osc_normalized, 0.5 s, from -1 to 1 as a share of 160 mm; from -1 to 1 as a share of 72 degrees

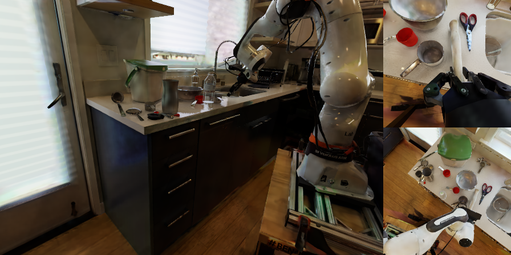R 514 -473 54, 56 -8 -82, -4 -100 7, 32. Camera 139 747 270, 44 -83 -35, -87 -49 6

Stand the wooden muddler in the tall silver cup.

[-0.003, 0.104, 0.547, -0.191, 0.096, 0.200, 1.00]
